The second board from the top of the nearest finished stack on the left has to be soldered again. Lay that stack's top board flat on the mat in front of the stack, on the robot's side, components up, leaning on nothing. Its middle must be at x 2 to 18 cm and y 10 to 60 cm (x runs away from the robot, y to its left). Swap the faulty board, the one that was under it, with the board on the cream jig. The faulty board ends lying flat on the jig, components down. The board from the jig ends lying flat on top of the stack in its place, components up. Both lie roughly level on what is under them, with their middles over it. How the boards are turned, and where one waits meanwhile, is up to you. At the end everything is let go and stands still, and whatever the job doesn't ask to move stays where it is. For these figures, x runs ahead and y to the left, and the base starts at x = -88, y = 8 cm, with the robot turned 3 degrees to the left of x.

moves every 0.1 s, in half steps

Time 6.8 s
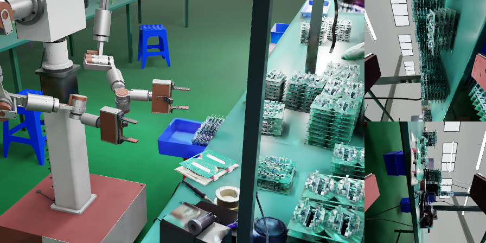C525 R454712682591506460505400496084e316675683 L511694734600505495495600502085e405676813 E500539

B519507497
B519507497
B520507498
B520507498
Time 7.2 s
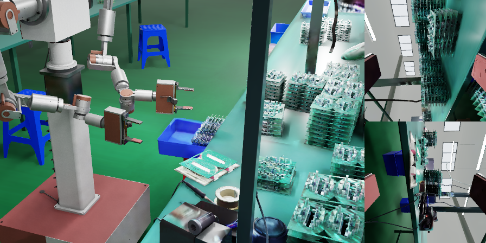C525 R458712682591506460505400496084e320675682 L515694733600505494495600502085e409676812 E500539

B520507498
B519507497
B519507497
B519507498
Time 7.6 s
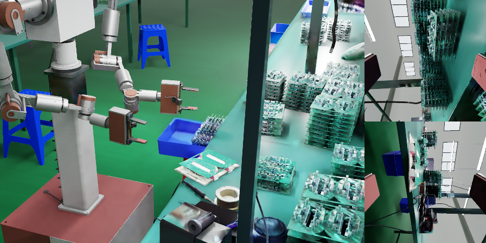C525 R464712681591506459505400496084e326675682 L521694732600505494495600502085e416676812 E500539

B519506498
B519506498
B519506498
B519507498
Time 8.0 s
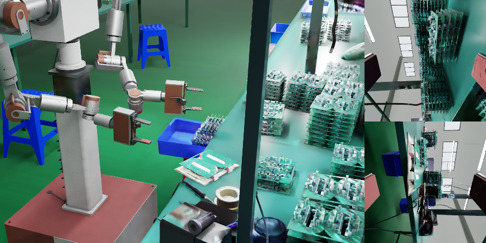C525 R469712680591506459505400496084e330675682 L526694731600505494495600502085e421676811 E500539

B519507497
B519507497
B520507498
B520507498
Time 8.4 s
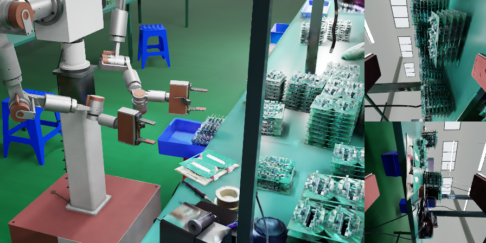C525 R474712679591506459505400496084e335675682 L531694730600505493495600502085e426676810 E500539

B520507498
B519507498
B519507497
B519507497
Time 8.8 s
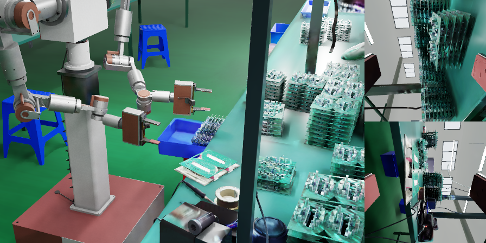C525 R478712679591506458505400496084e339675681 L535694729600505493495600502085e431676810 E500539

B519507497
B519506498
B519506498
B519506498
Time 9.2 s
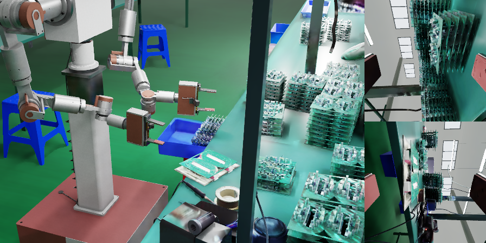C525 R483712678590506458505400496084e345675681 L541694728600505492495600502085e437676809 E500539

B519507498
B519507498
B519507497
B520507497
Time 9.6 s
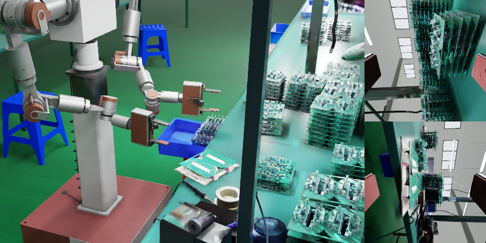C525 R487712677590506458505400496084e349675681 L545694727600505492495600502085e441676809 E500539

B520507497
B520507498
B519507498
B519507498
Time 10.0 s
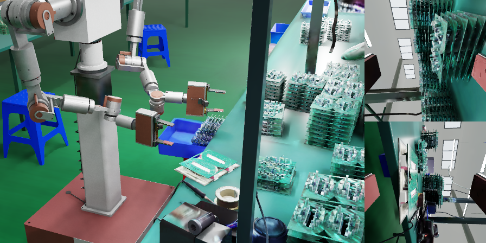C525 R493712676590506457505400496084e354675681 L551694726600505492495600502085e447676808 E500539

B519507498
B519507498
B519506498
B514505498
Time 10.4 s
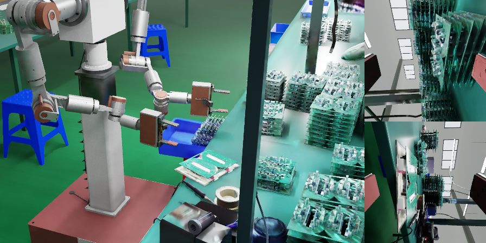C525 R497712675590506457505400496084e359675680 L556694725599505491495600502085e452676807 E500539

B510504499
B505503499
hold
hold
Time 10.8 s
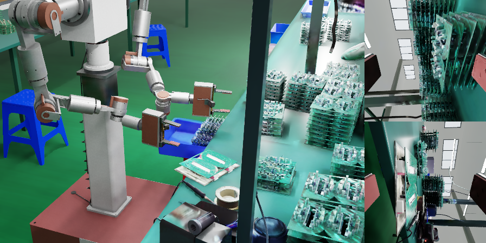C525 R499712675590506457505400496084e361675680 L557694725599505491495600502085e454676807 E500539

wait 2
R502502495500504500494 L506504504500498500495
R505506492500508500494 L509506507501498502495
R512514482500514500484 L518512514501498502484
R518518474498518501485 L527518520500498500485e545498517
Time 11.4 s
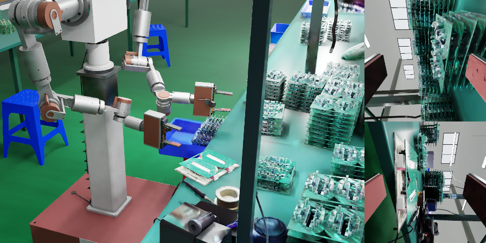C525 R500713672587506451504400496072e365675682 L558695725599505491495600501073e455676807 E500539

R524520467498524501474e571500507 L535522525502498499475e557498521
R526524462500528500479e588496507 L541524529502498499480
R528522461500526500475 L541524529500498500476
R527520466498522501481 L541522527500498500482
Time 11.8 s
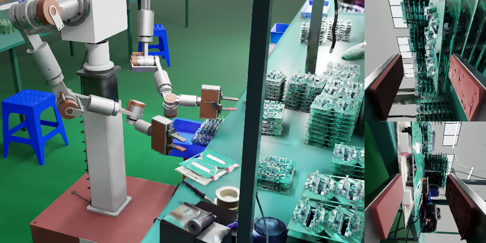C525 R505718664577506436505400496038e381674684 L566700731600506493495600502041e464676810 E500539

R526514468498516501484 L538518522502498499484
R526508473500512500490 L536512514502498499489e542490503
R520504479500508500495 L528506506500498500494e541490501
R516500485e526502479 L524500501
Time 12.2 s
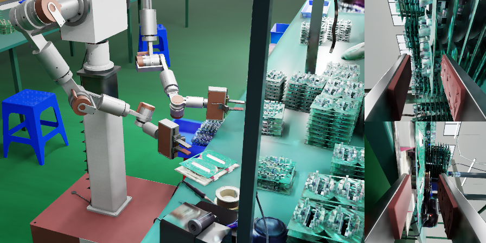C525 R510721659570506429505400496023e394672685 L574704735600506495494600502026e471674812 E500539

R512500491e512506476 L517498500
R508498493 L511498500
R503498497 L504500500
hold
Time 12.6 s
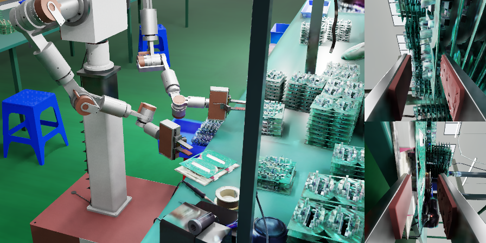C525 R511721657570506429505400496022e396672683 L576703735600506495495600502025e473673811 E500539

hold
hold
R502502499 L502500499
R503502497 L504502499
R506502493 L506504500
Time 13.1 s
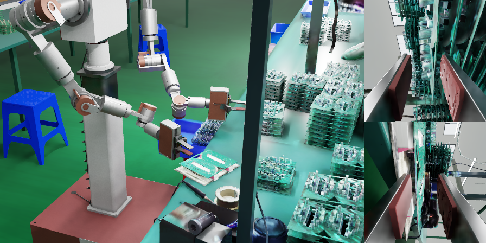C525 R511721657570506429504400496022e397672682 L576704735600506495495600502025e474673811 E500539

R510504492 L511506502
R515504488 L517504500499502498500e526490501
R517504483502498499500e514504475 L521504498e532488498
R520502479e516504470 L525502499
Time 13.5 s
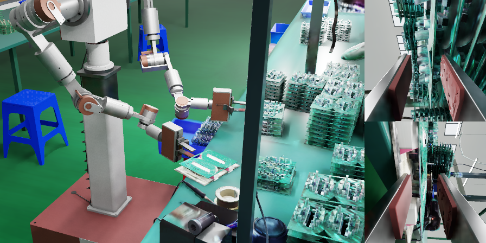C525 R514723654570507429505400495022e399672680 L580705735600505494495600502025e478671810 E500539

R521502477 L527500498
R521500481 L525498499
R517500483 L521498498
R510500487 L514498499
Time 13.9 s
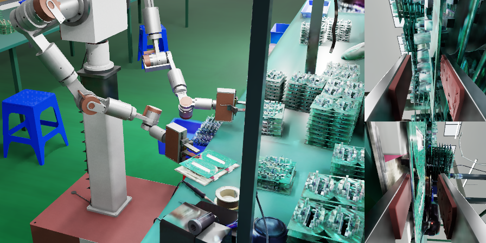C525 R518722651571506429504400496022e403672677 L584705734600505494496600502025e481670809 E500539

R508500493 L510498498
R505500496500500500478 L504500500500500500475
R501500497500500500478 L501500502500500500475
R500500500500500500495 L500500500500500500493
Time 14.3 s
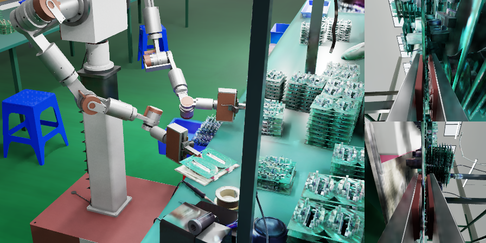C525 R519722650571506429504400496004e403672677 L585705734600505494495600502004e482669809 E500539

hold
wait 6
R500496500 L500496500
R500490500 L500490500
R497480497 L492482497
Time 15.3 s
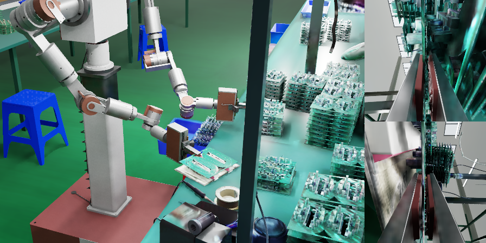C525 R519721650570506429504400496004e403672676 L585704734600505494495600502004e482669809 E500539

R496470495497500503497 L486476491
R493458483492498507497 L464478480498506501498
R491448476487496511497e452522459 L445480468498510501498e478514515
R484446463478494521497e446524448 L421490456500512500498
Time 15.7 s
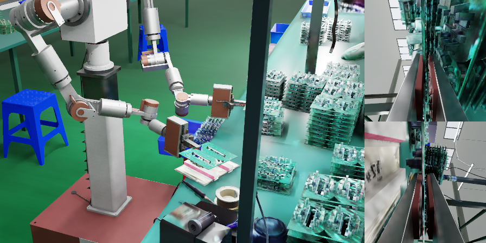C525 R518712647571506430510401502004e395676672 L579699730599506491494600502003e478671811 E500539

R483446455472494528497 L406496446500514500498
R480454450464494533497 L399500445500514500498
R481460452457492538497 L398500443500514500498
R482468453454490541497 L400504442500514500498
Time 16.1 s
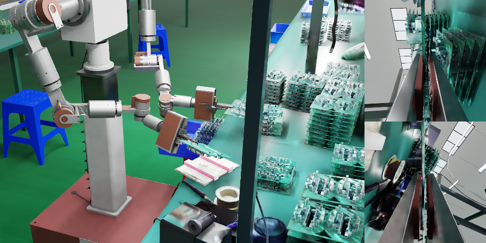C525 R515701637574506433538414534004e382679663 L556699717598505480495600503004e468675810 E500539

R482474453451492545497 L403508443499514503498e435512487
R480476454451492545497 L411518447499514503498e436510484
R483474455450492543497e464504456 L414526450500514500498
R482474453448492544497e467504453 L434542463500510500498
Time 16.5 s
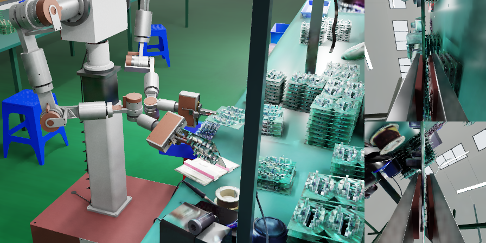C525 R511696627576507436559451565004e374680656 L538703706595506470495600503004e458676806 E500539

R482474453446490544497 L451556472500506500498
R483478455448490542497 L472570483e483490462
R483482455447492540497 L487576490e495484453
R483488455445492541497 L494570496
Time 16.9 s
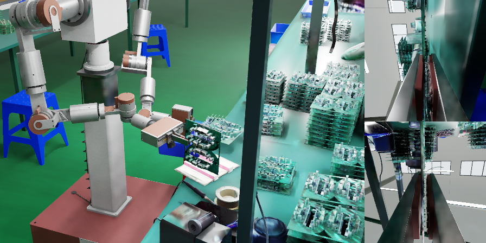C525 R508692619579506439562495579004e369680648 L532717703594506468494600503004e456674799 E500539

R483494455445492541497 L501556497
R485500455445492541497 L503538497
R485502456445492541497 L501524497
R483504457445492541497 L502514499e523486481
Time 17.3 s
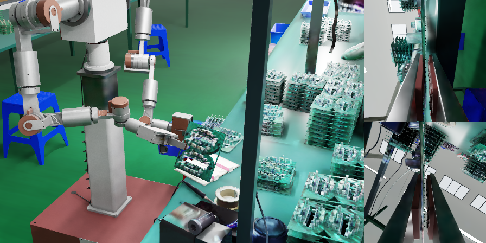C525 R505692608581506442547552571004e363679636 L532727704595506468495600503004e461668789 E500539

R483504457444492539497 L501506497
R485504456444492539497
R485506456442490539497e484476425
R483506457442490538497e487468417 Le503490497
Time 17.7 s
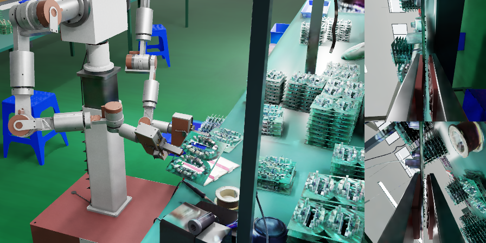C525 R501693599583507445521588542004e360675621 L532727703595506468495600503004e463668787 E500539

R483504455442492538497
R487502462450494532497
R490498463456494526497e582398314
R495494465466496518497e576410369
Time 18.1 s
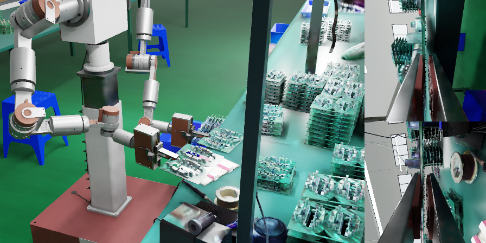C525 R497694592584506447498600509004e368663592 L532727703595505468495600503004e463668787 E500539

R499492477478496511497e553440432
R501496491490498506497e521472477 L502500499500502500538
R500498496 L502500499500502500538
L501500502500500500522e500490496
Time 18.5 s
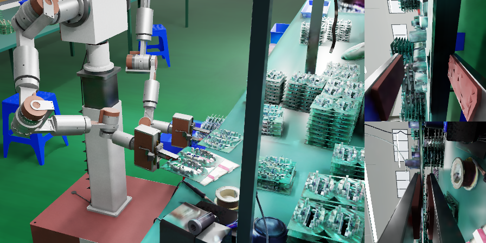C525 R498693591585506448495600503004e374656584 L532728704594506468495600504040e463668787 E500539

Le500488494
Le500488494
Le500488494
Le500488494
Le500488494
Le500488494
Le500488494
Le499488492
R500500500500500500497 L494500502
L489500504
L478498511
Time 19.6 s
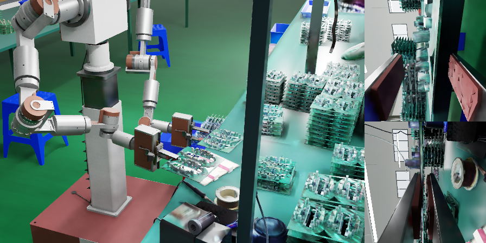C525 R498693590585506448495600503004e374656584 L531727704595506468495600503040e462669790 E500539

L472496515
L473486525e467536569
L477474535e459542589
L499464554500498500495
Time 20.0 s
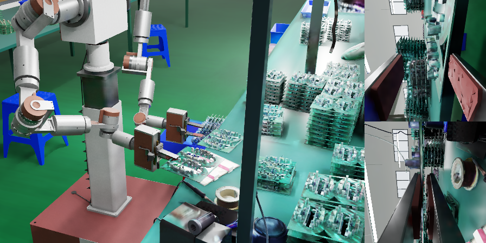C525 R498693590585506448495600503004e374656584 L526723707594505467496600503040e457675800 E500539

L517454560500496500495
L541450568500488500494
L559452574500482500495e471514552
L575454576498478501495e473508534
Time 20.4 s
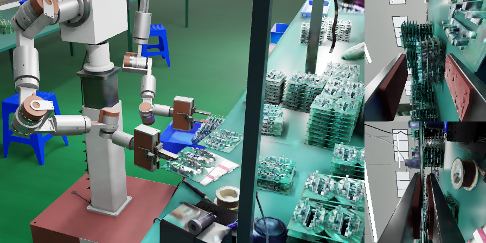C525 R497693590585506448495600503004e374656584 L536711722597505476496600503033e455680816 E500539

L579462576499474503500
L583466560500478500500
L586468546500482500500
L584484528500486500500
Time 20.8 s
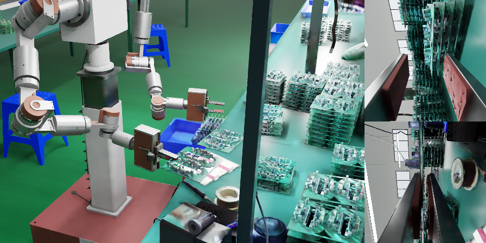C525 R498693590585506448495600503004e374656584 L550705734599505490495600503031e456680817 E500539

L582498513500492500500
L574512501500496500495
L567520495499498498495
L555520493e559480479
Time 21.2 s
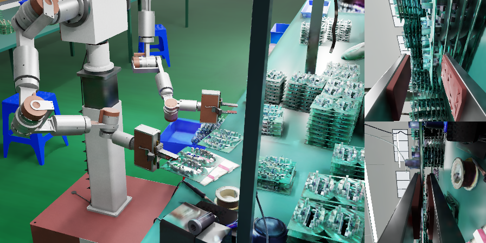C525 R498693590585506448495600503004e374656584 L568708735600505495495600502027e467676812 E500539

L549514494e554480485
L535504497
L525498499
L514500499
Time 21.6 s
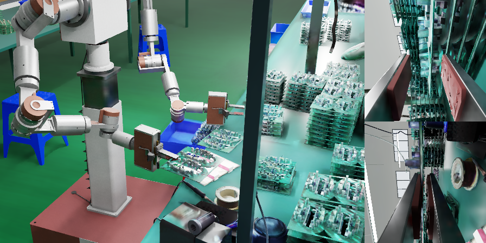C525 R498693590585506448495600503004e374656584 L574709734600505494496600502027e474674810 E500539

L510500498
L506500500
hold
hold
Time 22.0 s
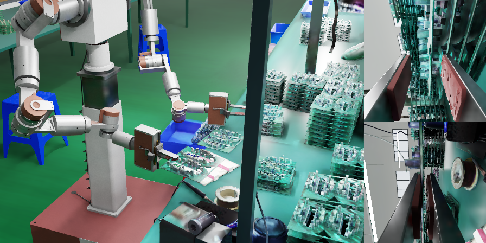C525 R498693590585506448495600503004e374656584 L575709734600504494496600502027e475673809 E500539

hold
L503498501
L504498500
L513500499
L521500498499502503500
L527498498
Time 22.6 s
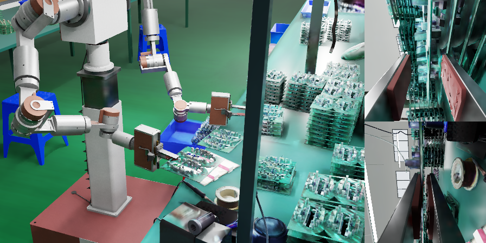C525 R498693590585506448495600503004e374656584 L578710734600506493494600502027e477672809 E500539

L532500498
L532498498e532482488
L530498499e532482488
L521496498
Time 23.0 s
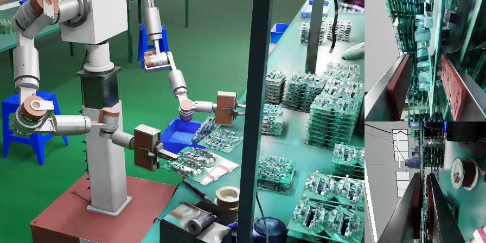C525 R498693590585506448495600503004e374656584 L585709734600506494494600501027e482670807 E500539

L513498499
L506500500500500500474
L502498499500500500474
L500498500500500500491
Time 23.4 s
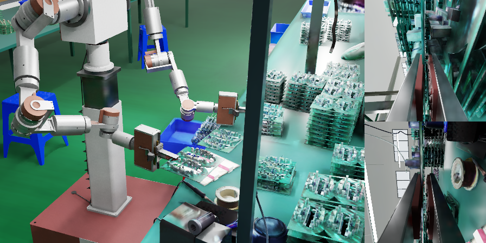C525 R498693590585506448495600503004e374656584 L586710734600506494494600501003e483669807 E500539

hold
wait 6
L500494500
R500500500504500499497 L502488499
R500500500507500495497 L496478495504502499498
